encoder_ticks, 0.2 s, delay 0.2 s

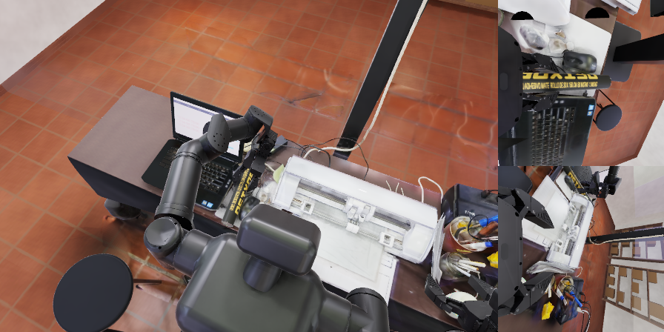R joints 26 -22 -76 -153 0 74 96, 265 -453 274, 74 31 -59, 39 -92 1, 108. L joints 87 160 46 -48 20 -60 -82, 399 231 31, -39 21 -90, -8 96 26, 49. Camera -123 -32 1135, 48 21 -85, 41 -91 0
2345,1803,1182,308,2053,2885,3143,108,3042,3868,2571,1506,2275,1368,1117,49

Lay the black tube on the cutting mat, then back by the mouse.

2345,1803,1182,308,2053,2885,3143,108,3023,3857,2569,1478,2287,1382,1108,32
